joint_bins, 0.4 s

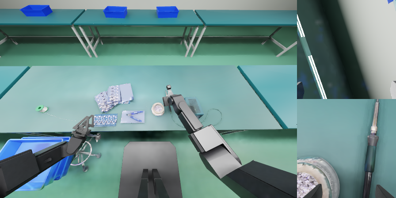R joints -10 9 24 -80 -12 -9 58, 552 -127 104, 47 10 -88, 23 -97 1, 55. L joints -2 -51 -54 56 -105 72 -62, 383 369 199, 89 -35 28, 39 31 -87, 89. Torso joints 0. Base. Camera 220 26 702, 50 -1 -87, 0 -100 1

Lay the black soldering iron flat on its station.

129 128 121 129 128 120 124 138 128 128 128 128 128 128 128 230 128 128 128 128
